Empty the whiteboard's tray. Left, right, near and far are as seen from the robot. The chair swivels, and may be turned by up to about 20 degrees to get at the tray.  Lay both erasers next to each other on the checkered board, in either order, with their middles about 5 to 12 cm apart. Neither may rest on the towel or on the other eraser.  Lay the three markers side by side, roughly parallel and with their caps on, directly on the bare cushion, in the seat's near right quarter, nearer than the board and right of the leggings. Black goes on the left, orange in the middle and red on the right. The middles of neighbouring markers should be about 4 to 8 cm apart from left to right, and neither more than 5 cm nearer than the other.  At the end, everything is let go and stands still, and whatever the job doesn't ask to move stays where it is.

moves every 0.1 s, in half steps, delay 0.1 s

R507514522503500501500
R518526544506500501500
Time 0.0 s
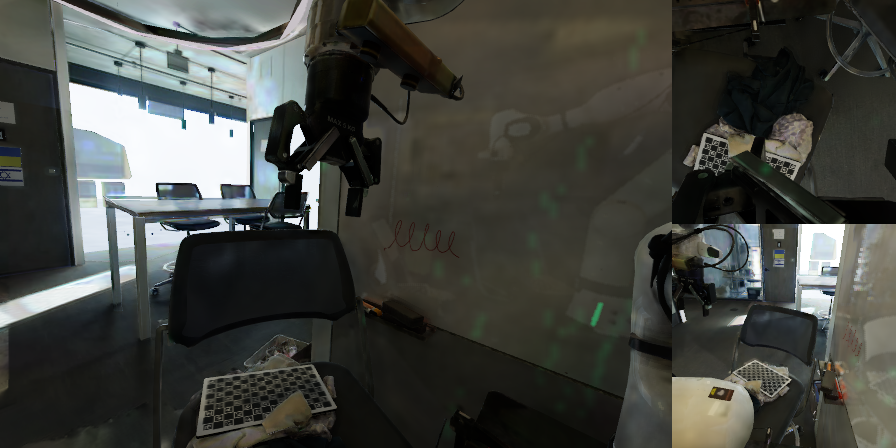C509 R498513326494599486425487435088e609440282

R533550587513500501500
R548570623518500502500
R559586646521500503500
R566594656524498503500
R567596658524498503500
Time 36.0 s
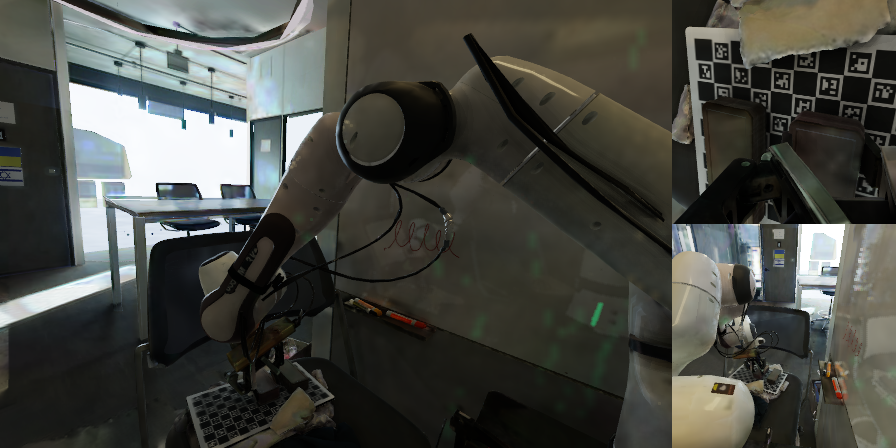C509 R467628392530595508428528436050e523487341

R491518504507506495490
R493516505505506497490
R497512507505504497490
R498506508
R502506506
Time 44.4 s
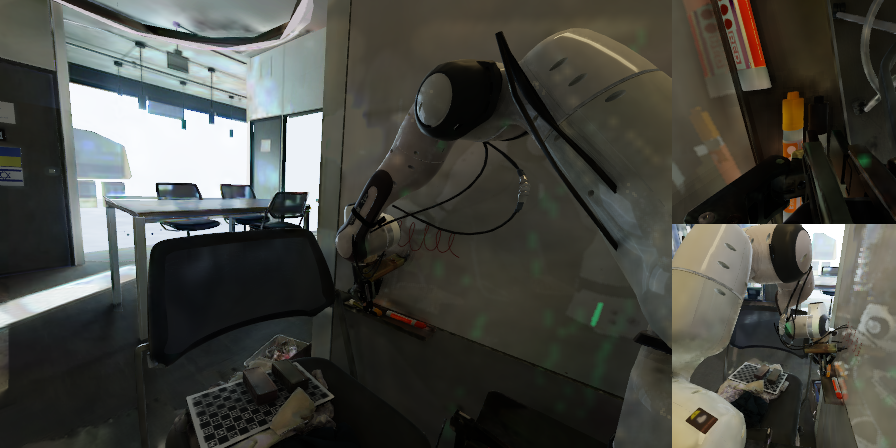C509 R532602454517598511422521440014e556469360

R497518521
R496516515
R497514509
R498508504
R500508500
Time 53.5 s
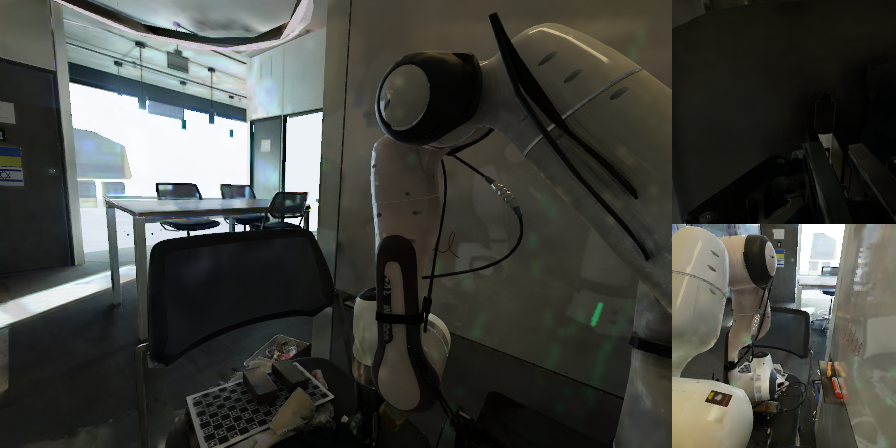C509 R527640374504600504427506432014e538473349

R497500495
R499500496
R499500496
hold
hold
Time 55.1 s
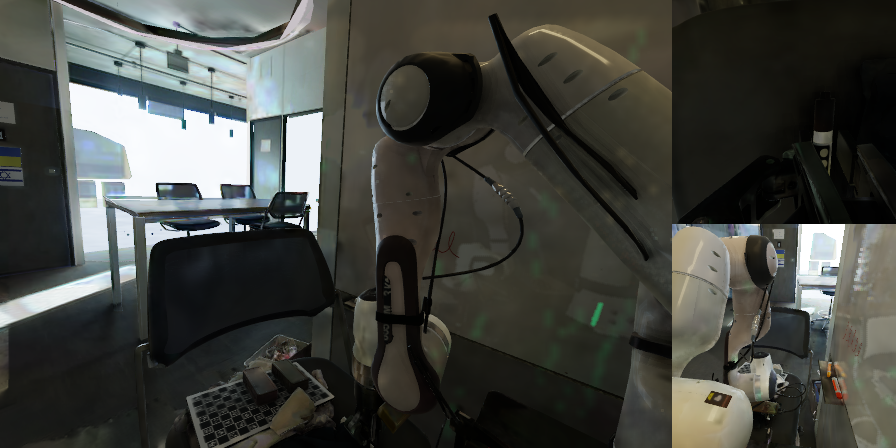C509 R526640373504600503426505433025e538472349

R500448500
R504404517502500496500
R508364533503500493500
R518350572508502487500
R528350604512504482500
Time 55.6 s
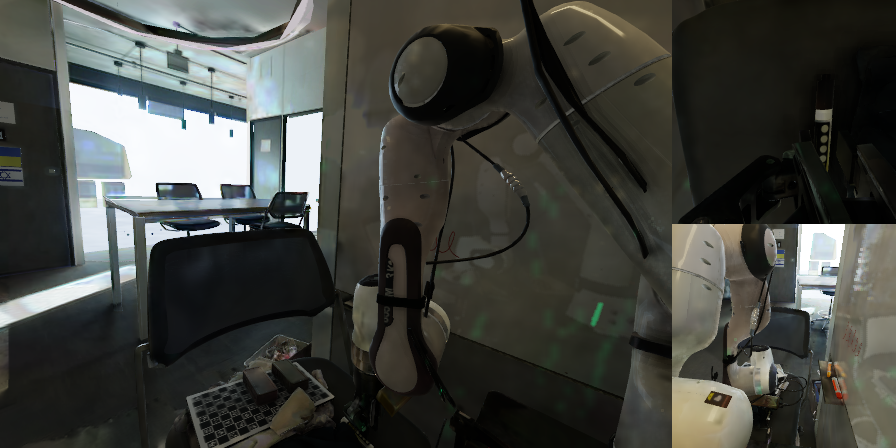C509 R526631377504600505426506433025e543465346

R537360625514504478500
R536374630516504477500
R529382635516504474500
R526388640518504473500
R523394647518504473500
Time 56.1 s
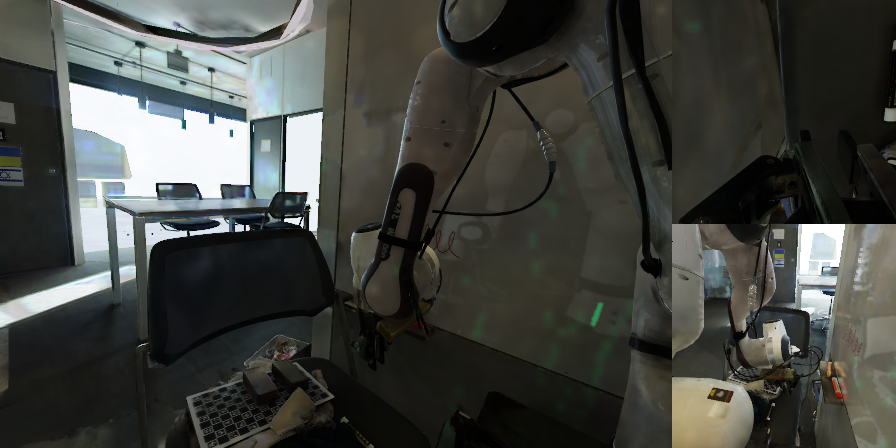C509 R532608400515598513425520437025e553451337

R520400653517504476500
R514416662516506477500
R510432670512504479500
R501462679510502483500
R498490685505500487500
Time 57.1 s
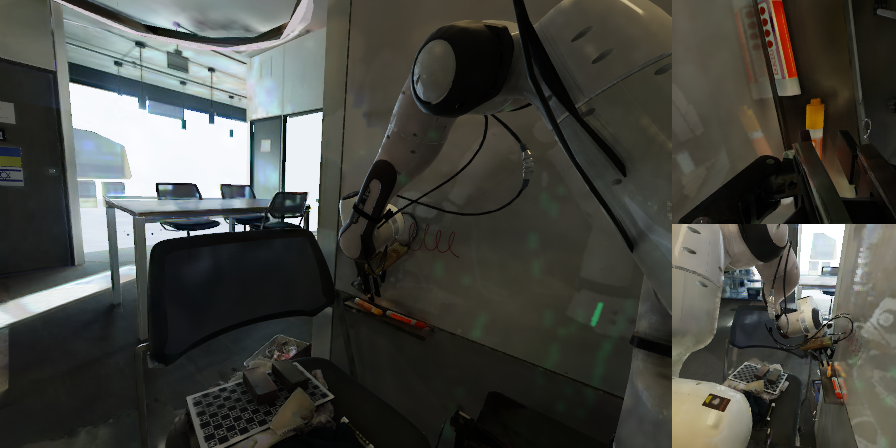C509 R536593453528593524426536443025e551462349

R483526529
R485510517
R485502510
R488498508
R489498505
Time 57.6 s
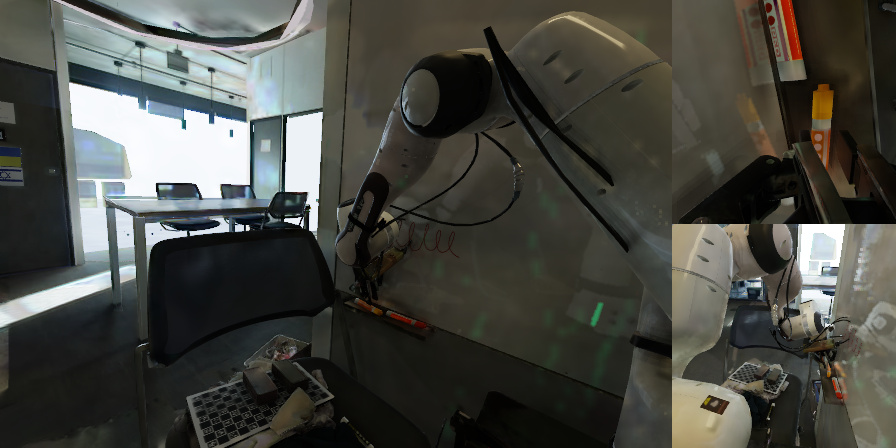C509 R535597458528593524427537443025e548467353

R492500506
R493502505
R497504502
R500504500
hold
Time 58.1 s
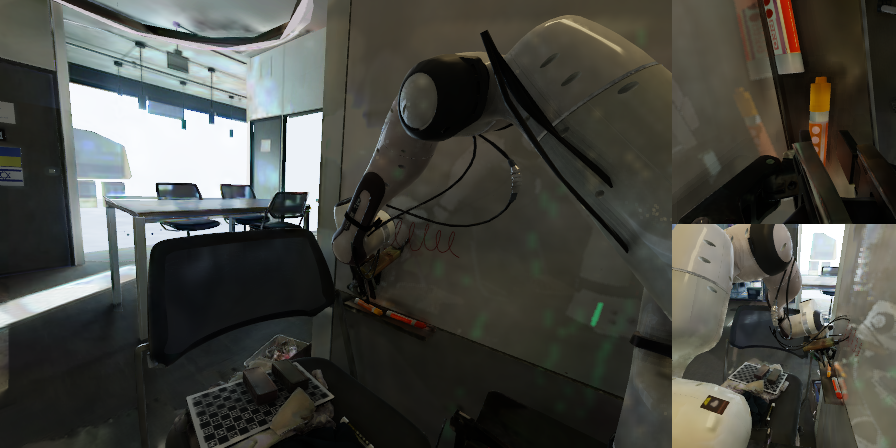C509 R533597458529593523427537443025e548468354

hold
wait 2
R504508502
R508518504
R510526508
R508530509
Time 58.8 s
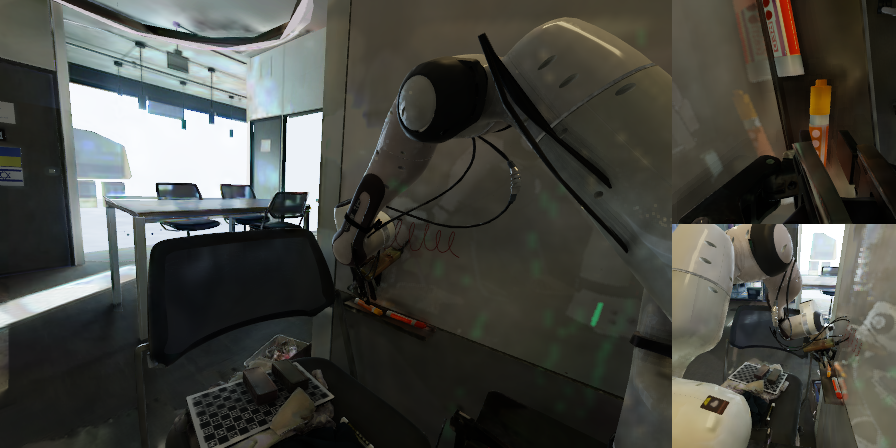C509 R534598458530593522427537443025e548469354

R505526511
R501524512
R499522513
R496518512
R496518512
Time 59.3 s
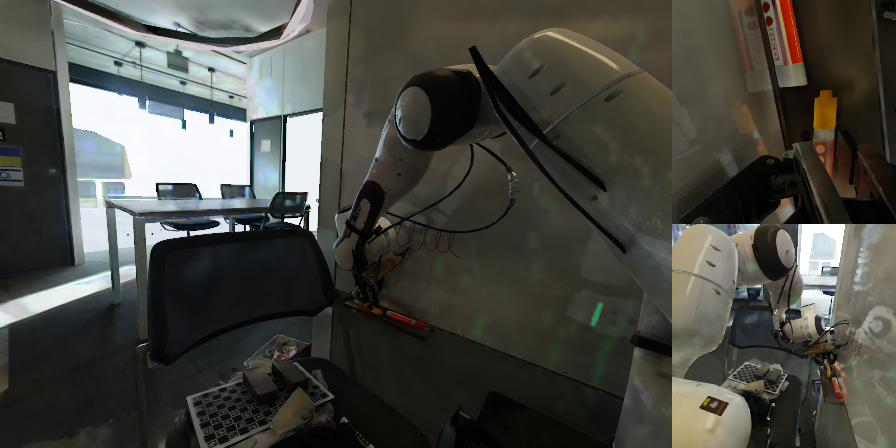C509 R536602459531593521427537443025e547471356

R496516512504496502500
R497514509504496502500
R497514509
R497510509
R497506509
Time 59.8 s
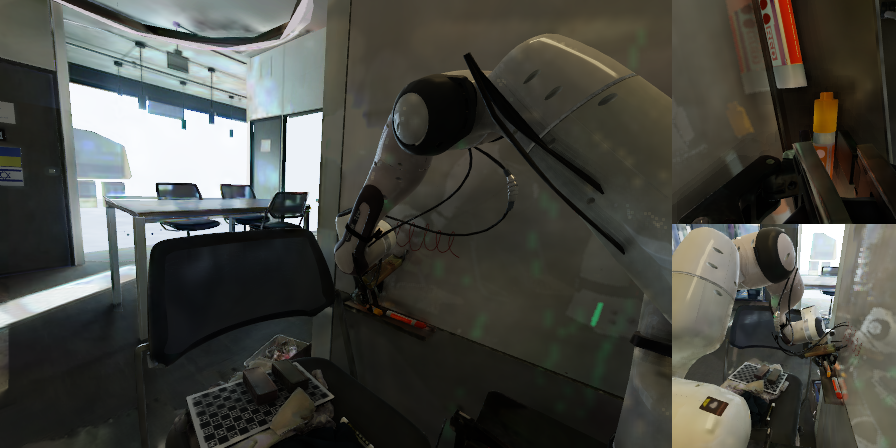C509 R537604459531593521427537443025e547472357

R497504509
R497504509
R497504507
R499504503
hold
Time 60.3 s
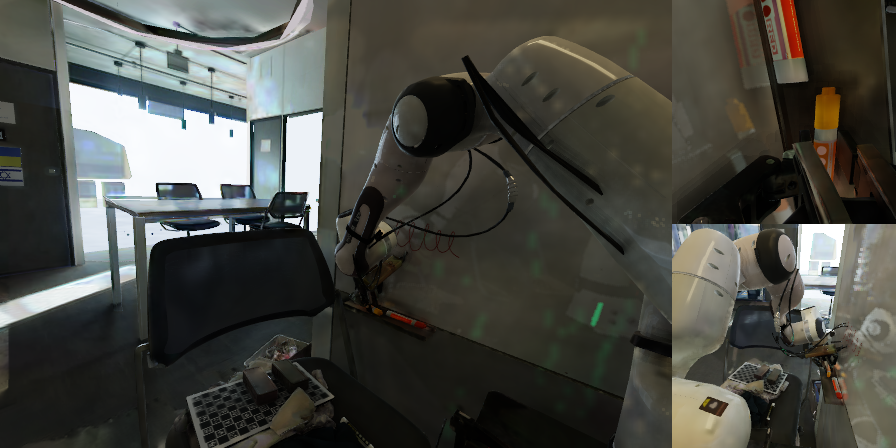C509 R536605460530593523427537442025e547473357

hold
hold
R502500499500500500475
R502500499500500500475
R502500499500500500477
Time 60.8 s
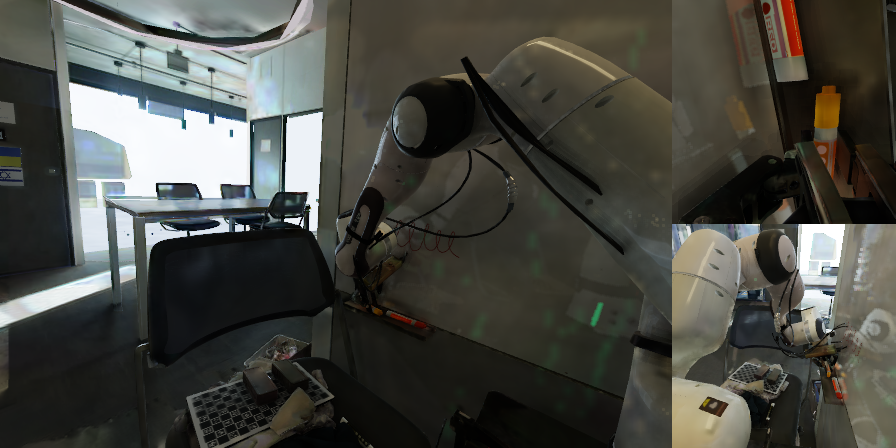C509 R536605460529593523427537442020e547473357

R502498499500500500483
R502498499500500500483
R502498499500500500483
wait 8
R500474493
R498448487
R497412475
R499380460
R502396407
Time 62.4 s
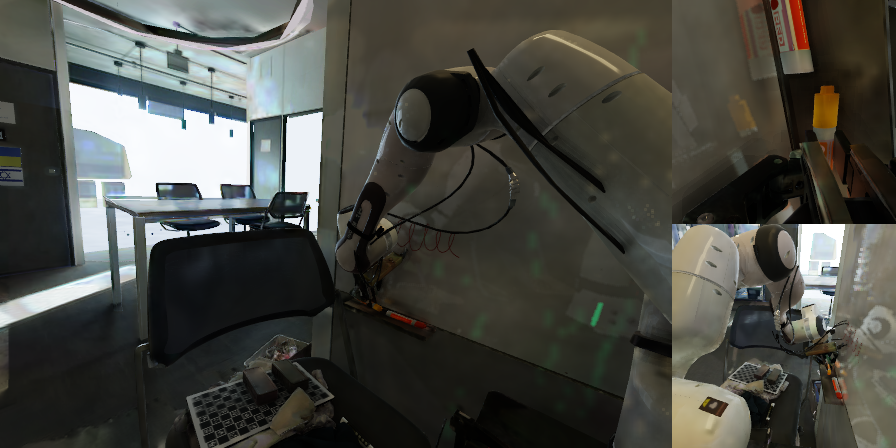C509 R535600461528593525427538442017e548470355

R505424358
R508468317494502499490
R512502298494504499490
R514532301493504507490
R515550310491504511490
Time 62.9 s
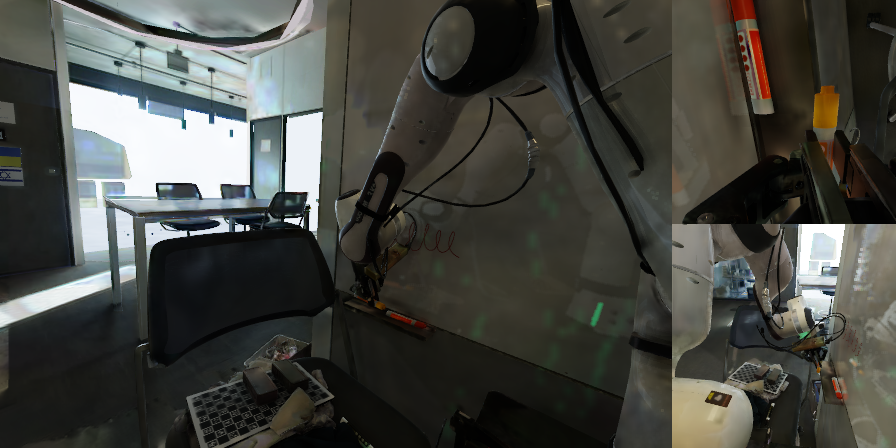C509 R534592438528593523429537439017e552456343

R518568328486502519490
R520580341484500523490
R515590352481500525490
R511596357478502527490
R510600370478500527490
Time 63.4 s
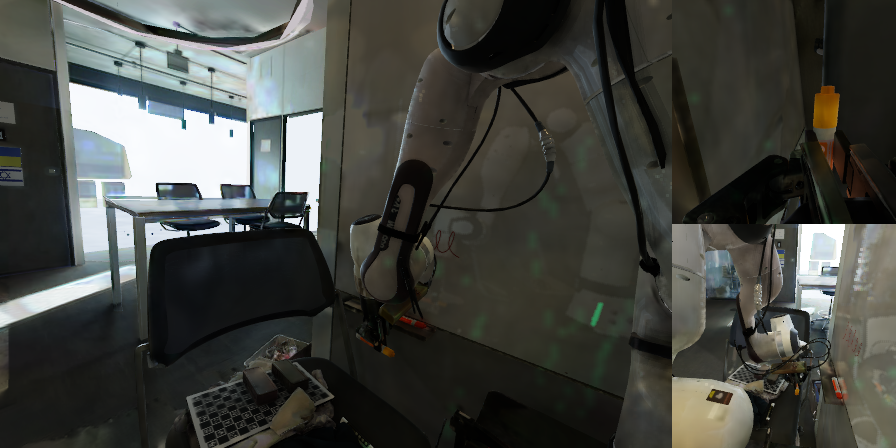C509 R535608406517598514428522434017e554452340

R513604382479500526490
R514608408485500520490
R514608432487502513490
R510602462493504507490
R508596483495504503490
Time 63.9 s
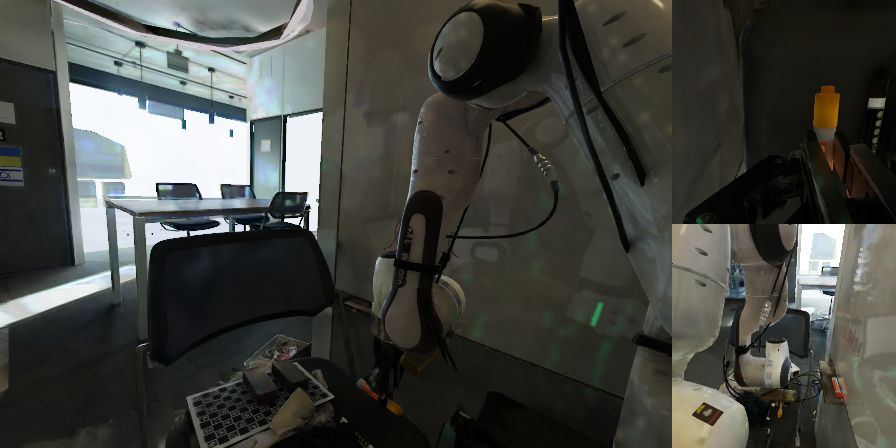C509 R536626384502600502429503430017e555459350

R506580498
R506566508
R506550515501506497490
R507538517502506496490
R507526517502506496490
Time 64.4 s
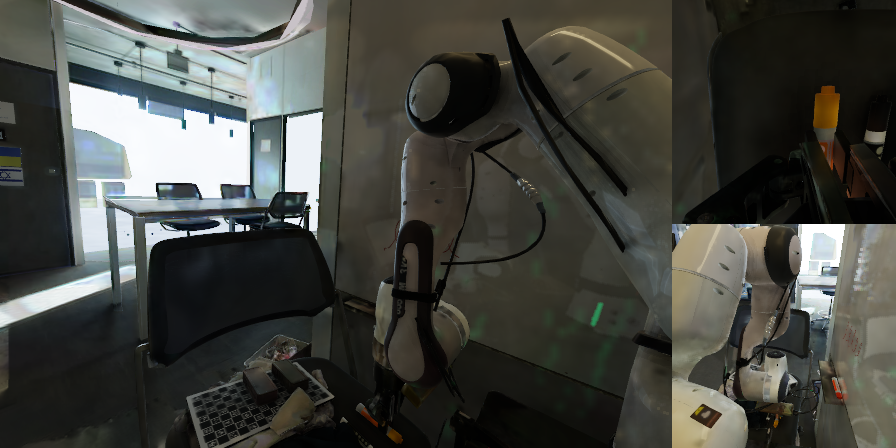C509 R536637380500600500429500430017e551469357

R507518517502504496490
R509512516
R509510516
R507510514502504496490
R509510513502504496490
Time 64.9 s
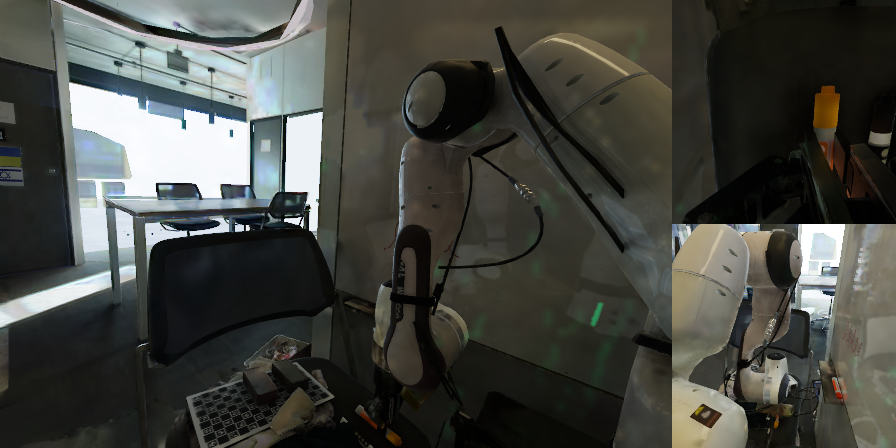C509 R535638381500600500428500430017e550471358

R508510512
R506508508
R507506507
R506502505
R504500502
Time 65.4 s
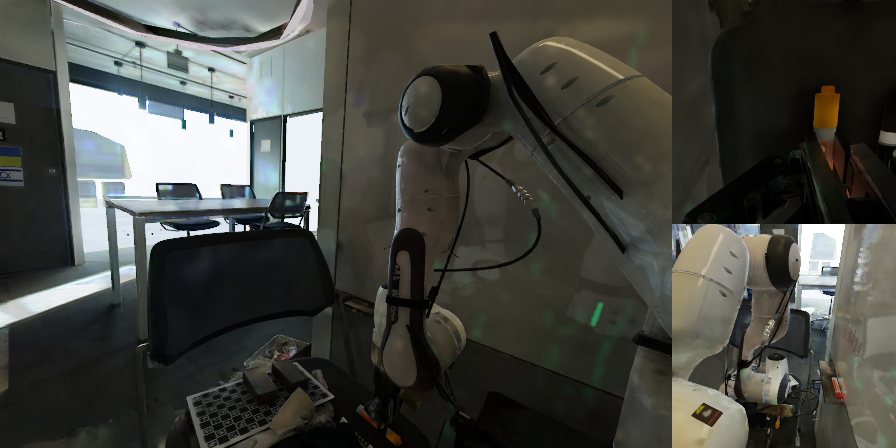C509 R536640382501600501427501431017e549472358

hold
hold
hold
hold
R502498499500500500514
R502496499500500500511
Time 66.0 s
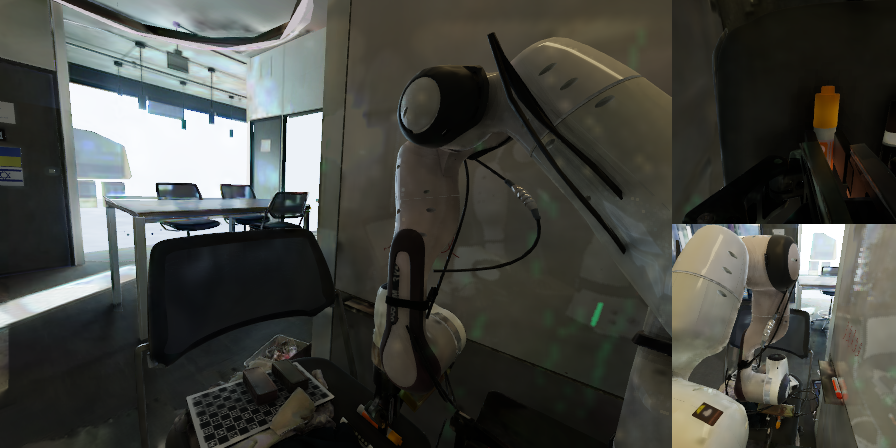C509 R536640383501600502427502431017e549472358

R502496499500500500511
R501496497
R501476497
R501454497
R503412505501500497500
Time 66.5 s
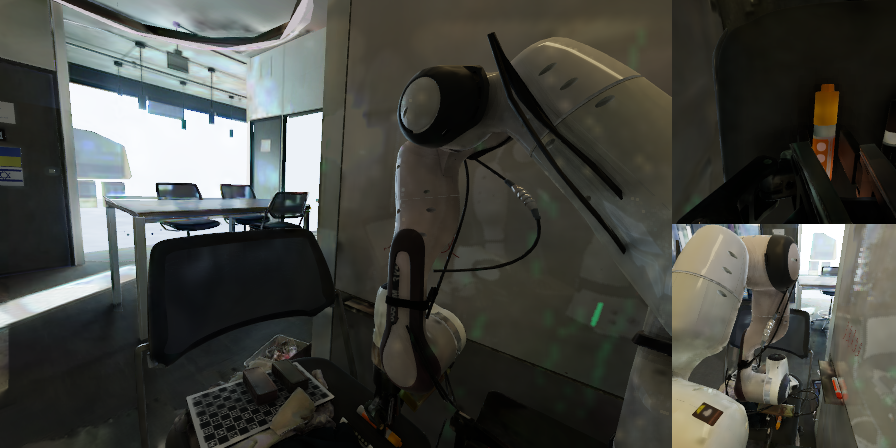C509 R536640383501600502427502431028e549471357

R508374512504500495500
R519352538511496485500
R529344560520494479500
R531348573525492473500
R529358577528492471500
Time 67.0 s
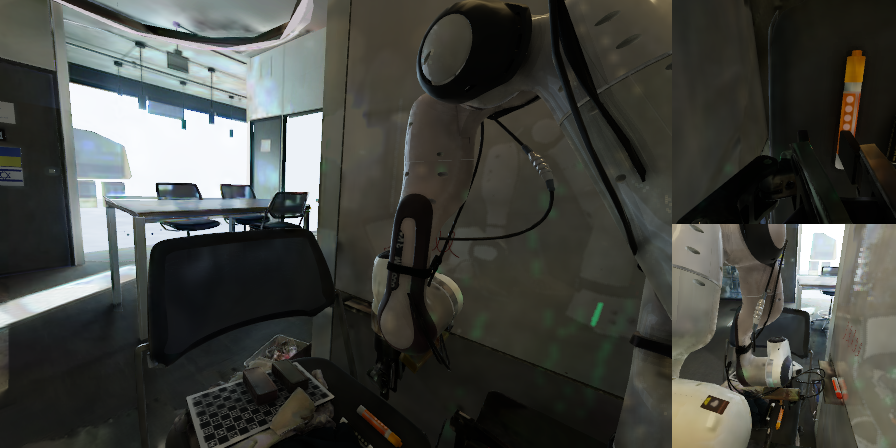C509 R539621393508599510429513430028e551458344

R531372581527494469516
R533380587530496470516
R542398604528496471529
R549410621527496472519
R559452629521498478528
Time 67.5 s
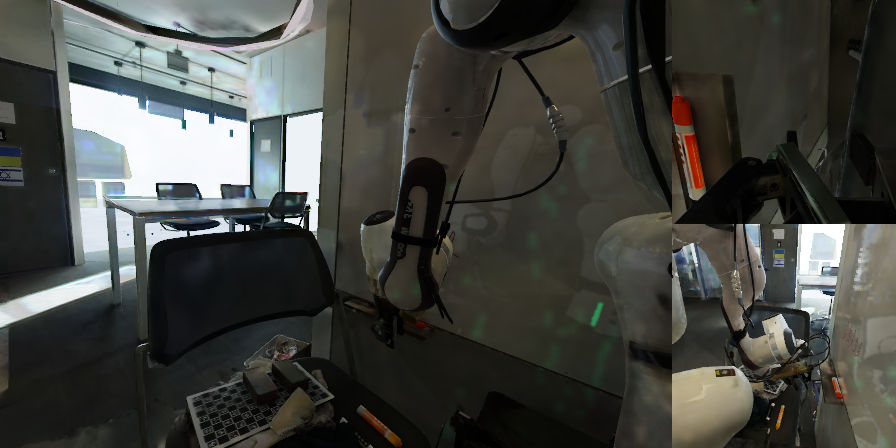C509 R544598410525593529438538431046e547450326

R569486637516500484523
R568522623511500488525
R558542613506498491516
R535554587503496493513
R515556567502494496508
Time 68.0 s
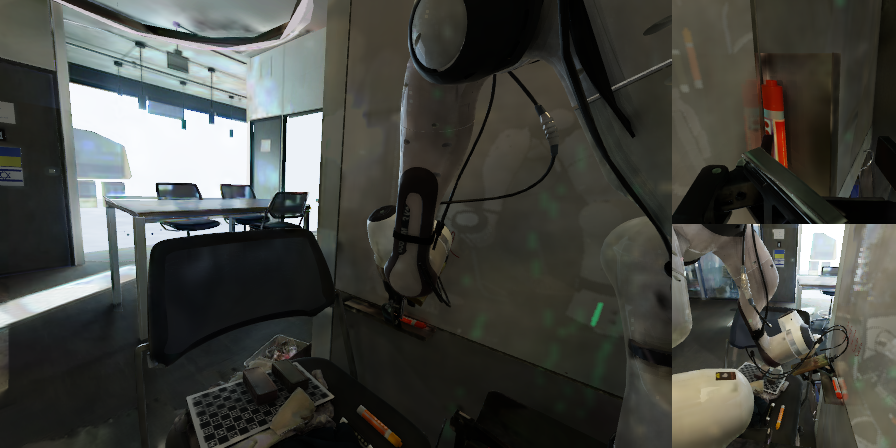C509 R556595430532588535440547435080e544454332

R499542544
R493530529
R494518519
R495512513
R496510512
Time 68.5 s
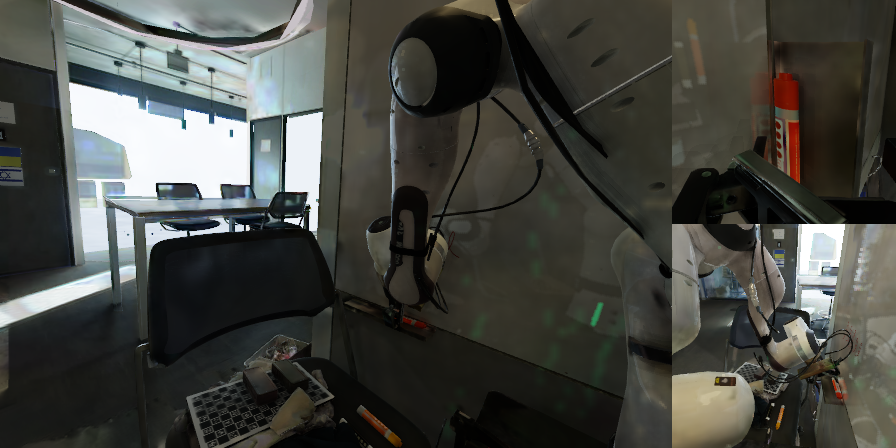C509 R557600435533587537443549434085e541460338

R498510511
R500508510
R500506507
R501504504
hold
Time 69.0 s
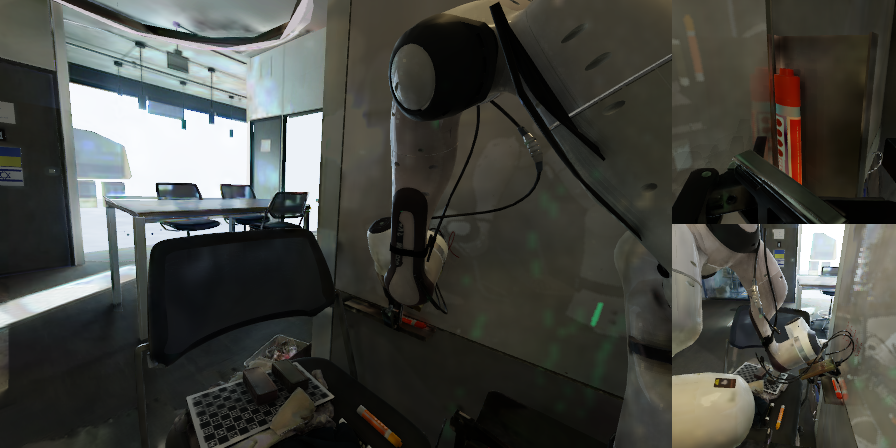C509 R557601437532587537442549435085e541461339

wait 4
R503510505
R507520510
R510528515
R514534517
R510526515
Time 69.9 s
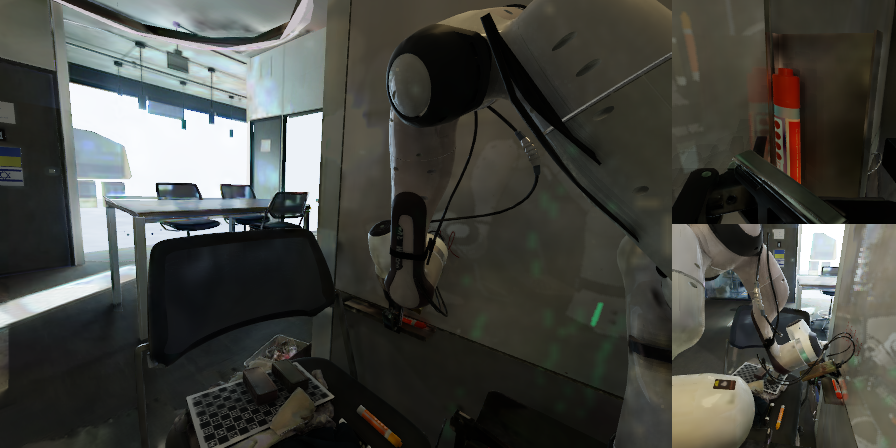C509 R557604438532587537443548434085e541463341

R508524512
R503520508
R500516507
R499516506
R499518503
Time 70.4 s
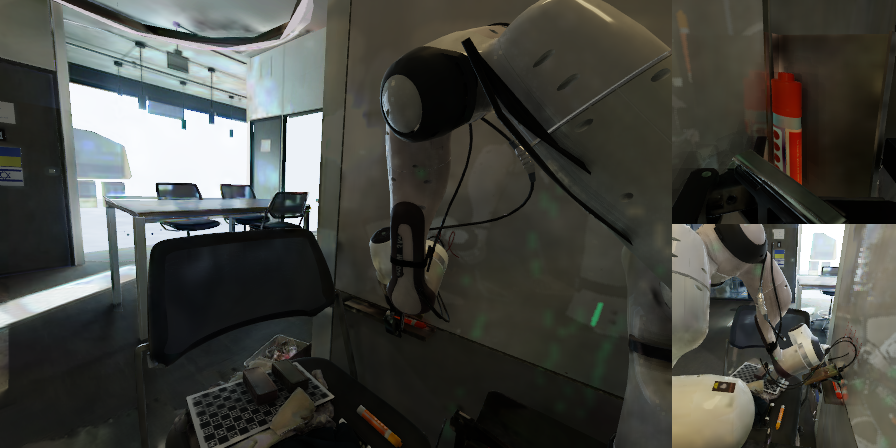C509 R559608439532587537443549434085e539466344

R499518503
R499518503
R499516503
R499514503
R499510503
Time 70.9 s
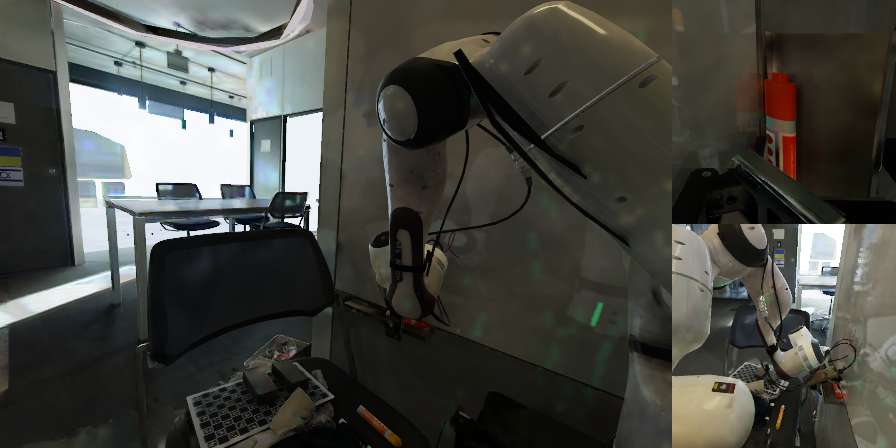C509 R559610439532587537444549433085e538468345

R498506501
R498504501
hold
hold
R498502497
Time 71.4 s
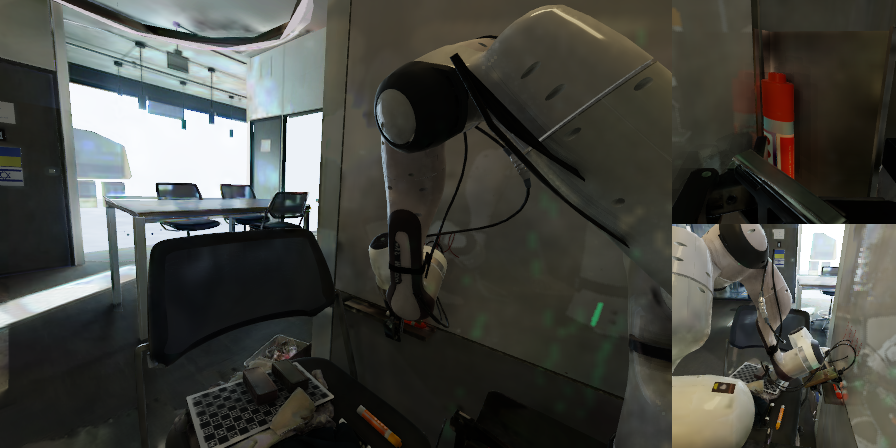C509 R559611440532587537444549433085e538469346

R495502493
R492500488
R489500484
R489500484
R485500479
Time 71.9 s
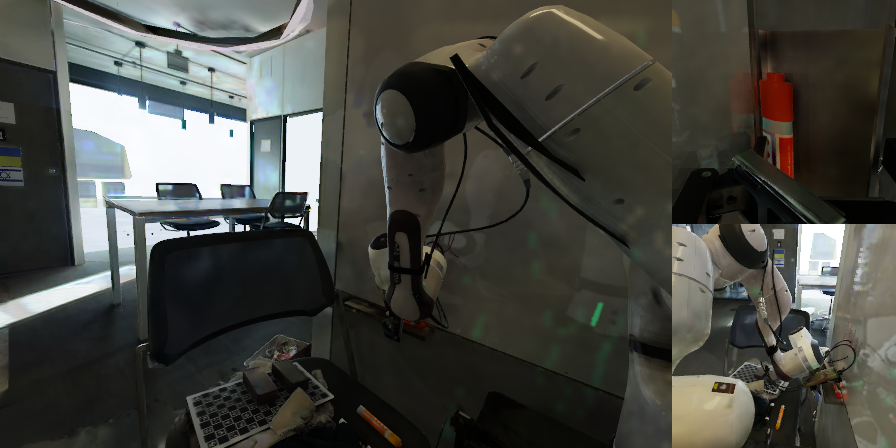C509 R558611439532587537443549434085e538469346

R483500475
R484500472
R484500470
R490500471
R492500471
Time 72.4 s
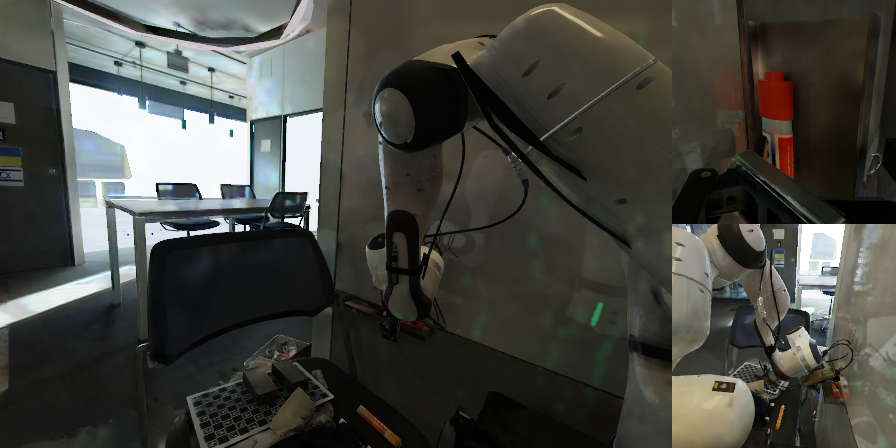C509 R556611439531587537443549434085e537469345

R498500472
R499500474
R501500473
R501500473
R500500476
